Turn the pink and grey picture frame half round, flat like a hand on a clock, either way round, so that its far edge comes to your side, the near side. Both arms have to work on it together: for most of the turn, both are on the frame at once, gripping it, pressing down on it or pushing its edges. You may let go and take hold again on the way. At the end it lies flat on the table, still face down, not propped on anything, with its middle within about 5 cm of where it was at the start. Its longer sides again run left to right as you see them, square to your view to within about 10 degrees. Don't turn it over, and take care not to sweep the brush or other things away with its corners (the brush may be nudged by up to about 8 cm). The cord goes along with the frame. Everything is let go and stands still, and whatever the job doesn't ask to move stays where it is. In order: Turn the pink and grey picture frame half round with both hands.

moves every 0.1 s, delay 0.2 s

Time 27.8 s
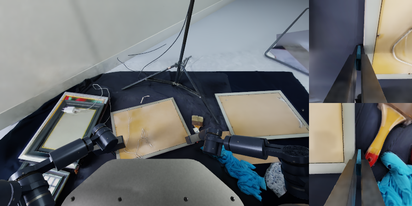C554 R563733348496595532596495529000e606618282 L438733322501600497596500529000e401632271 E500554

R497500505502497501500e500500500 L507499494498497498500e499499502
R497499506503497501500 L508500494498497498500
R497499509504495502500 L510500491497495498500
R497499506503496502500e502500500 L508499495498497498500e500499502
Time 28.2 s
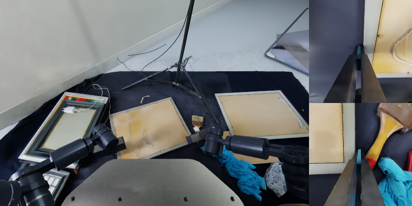C554 R564733351494594535594494534000e606618282 L441733318503600492594500534000e401632271 E500554

R497499506503496501500 L508499494498497498500
R497499508504495501500 L509499492497495498500
R496499505502497502500e501501499 L507500494498497498500e500499502
R496499507504497502500 L508499496498497498500
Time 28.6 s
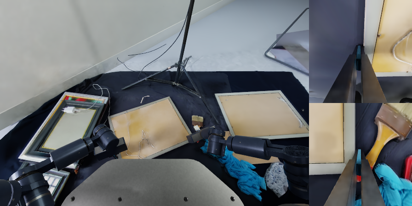C554 R564733354491592539592493538000e607618282 L443733315506599489592499539000e401631271 E500554

R497499512507496502500 L511499495497495497500
R496500507505497501500e500504496 L509499496498496498500e501498503
R496499507505496501500 L509499496498496498500
R496498510506495502500 L510499496498496497500
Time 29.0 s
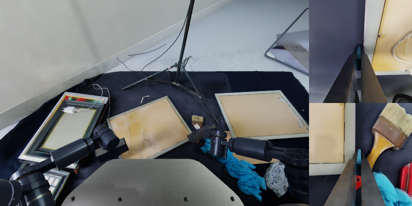C554 R565732358488589545590491542000e608619280 L446733312509598485590499544000e401631271 E500554

R496500505503498502500e499504495 L508499498499497498500e500499503
R496500506504498500500 L509499497498497498500
R496499511507496499500 L512499495497495497500
R495500506505497500500e493506493 L509499498499496498500e501499502
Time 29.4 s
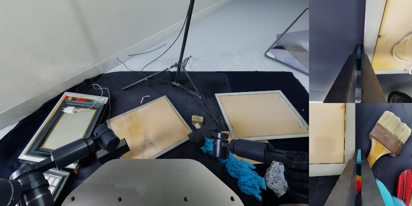C554 R565732362486585550588488546000e607621279 L448734310511598482588498548000e401631272 E500554

R494500506505497499500 L509500497499497498500
R495499510506496499500 L510499496498496498500
R494500504503497500500e491505494 L508499498498497498500e501498503
R494500505502498500500 L508499500499497498500
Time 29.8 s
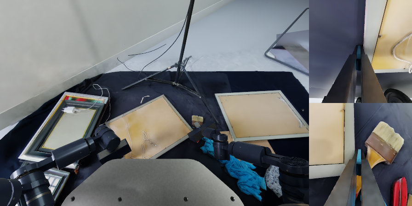C554 R565732366486581557586482547000e604624275 L452734308515597480585498552000e401631272 E500554

R495500511504498499500 L510499501499496498500
R494500507503498499500e484502498 L508499501500497498500e500498503
R493500505502497498500 L508499501500497498500
R495499511503496498500 L510499500499496498500
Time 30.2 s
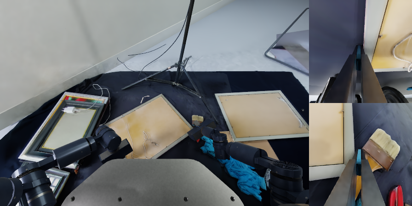C554 R565732370486578561585477548000e598626274 L455734307518596479583497556000e402631273 E500554

R492500512504496498500 L512499500498496497500
R494501513504497498500 L512501500499495497500
R495501507502498499500 L508500501500497498500
R500498504 L500498498
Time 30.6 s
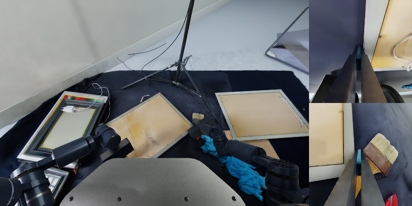C554 R567726373488576564582471550000e597622273 L459728304521595478580496560000e402628271 E500554

R504495504 L494495495
R504496503 L494496495
R502492501 L497493498
R501487500 L499488499
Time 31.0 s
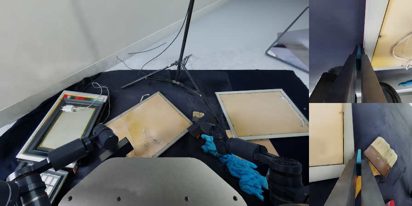C554 R567721376485575564580471552000e601619275 L462723304524595479578494563000e402627268 E500554

R496479493496506503500 L494478511503506502500
R491472486493512506500 L486472523507512504500
R489470482492514507500e522491505 L484469529509514505500
R489470482491513506500e514495502 L483469527509514505500
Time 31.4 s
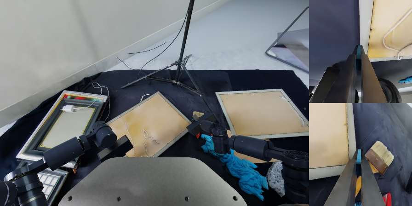C554 R564714373485577562583476550000e612615279 L461715306522596481581493558000e400626269 E500554

R487470482491513506500 L484469527509514505500
R487470482492513506500 L483469528509514505500e497493511
R487470481492513507500 L484469528509514505500e498493509
R486469482492513507500 L484469527509514505500
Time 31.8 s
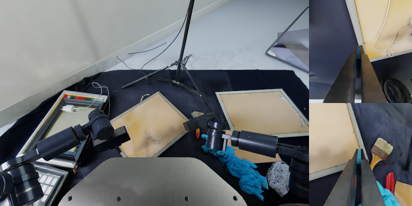C554 R558701365489583554593489535000e617612281 L454701317512599490592493538000e396622276 E500554

R486469483492513506500 L484469528509514505500
R486470482491513506500 L484469528509514505500
R485470482491513507500 L484469528509514505500e496493508
R484469482492513507500 L484469528509514505500e497494506
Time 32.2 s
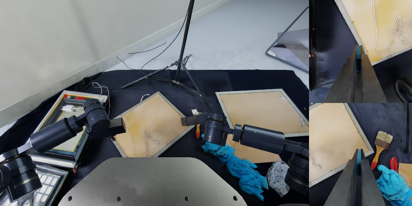C554 R553688358491589546599501516000e618610284 L448688329504600502598496517000e394618281 E500554

R485469482492513506500 L485469527509513504500
R485469482492513506500 L484468528509514504500
R491482490496507504500 L490482516505508503500
R497495497 L497495505e503501499
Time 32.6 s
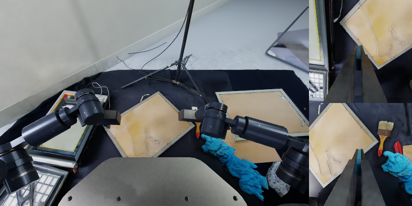C554 R547675350491593536599512495000e615608286 L441675341499599515600502495000e391614285 E500554

Le505504497
hold
hold
hold
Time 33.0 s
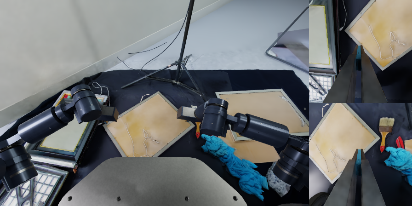C554 R545672348490593534599514491000e613607287 L439671344498598518600504491000e390613286 E500554

R498505498498502501500 L498505503502502501500
R496510496497504502500 L496509506503504502500
R495512495497505502500 L496511507503505502500
R495512494497505502500 L495512508503505502500e502509491
R495511494497504503500 L495512508503505501500e504511489
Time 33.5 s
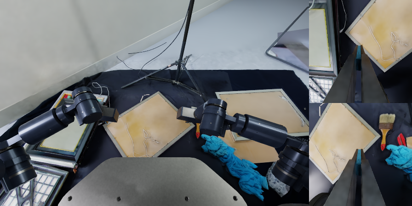C554 R545674347490594532598515487000e613608287 L438673345497598521599506487000e390613285 E500554

R496510495497504502500 L497510506502504501500
R496510495497504502500 L497509506502504501500
R495511494497504502500 L496510507503505502500
R495511494497505502500 L495512507503505502500e501507492
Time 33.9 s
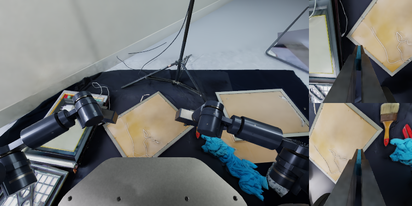C554 R543679345489595529596518480000e611610285 L436678349497597525598508480000e389616282 E500554

R495511494497505503500 L495512508503505502500e503509490
R495512494497505503500 L495512507503504502500
R496510495497504502500 L497509506503504501500
R496509495497503502500 L496509506503504501500
